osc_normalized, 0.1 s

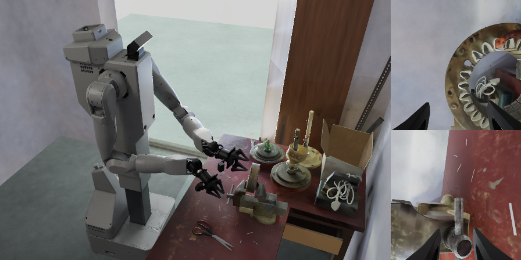R 619 -226 83, 82 -47 -34, -42 -9 -90, 35. L 727 -182 274, 94 -34 -1, -1 0 -100, 59. Base. Camera 876 -1490 1365, -25 79 -56, 95 30 0

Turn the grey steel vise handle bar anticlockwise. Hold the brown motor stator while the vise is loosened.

[0.049, -0.016, -0.030, -0.006, -0.001, -0.004, 0.20, 0.055, -0.031, -0.038, 0.008, 0.013, -0.005, -0.33, 0.000, 0.000, 0.000]
